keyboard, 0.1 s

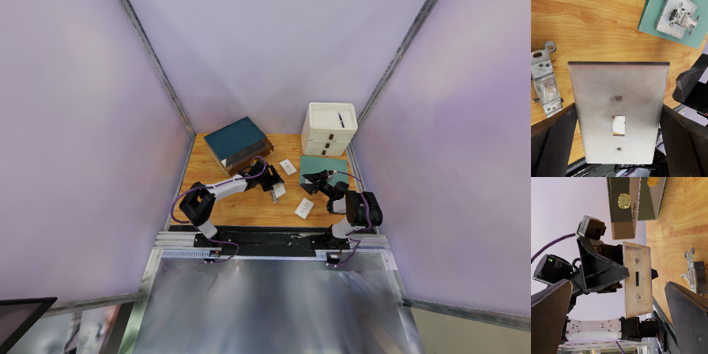R 208 804 450, -73 3 68, 0 100 -5, 85. L 62 837 444, 59 70 41, 70 -69 18, 69. Camera 954, 0 86 50, 100 0 0

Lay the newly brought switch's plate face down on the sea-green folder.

R> f1 L> d8 r1 w4 i1 l4 x13
